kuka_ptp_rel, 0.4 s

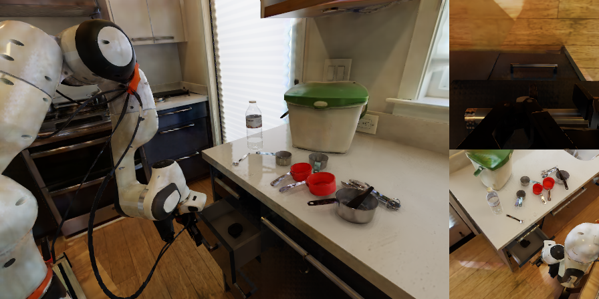R joints 22 41 -10 -145 -5 195 35, 425 68 -245, 14 -6 -99, 26 97 -2, 45. Camera 85 -458 386, 65 64 -41, 67 -73 -8

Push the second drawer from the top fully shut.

PTP_REL {A1 -0.64, A2 5.47, A3 -1.99, A4 7.68, A5 1.17, A6 4.38, A7 -1.16}
GRIP(45.0)
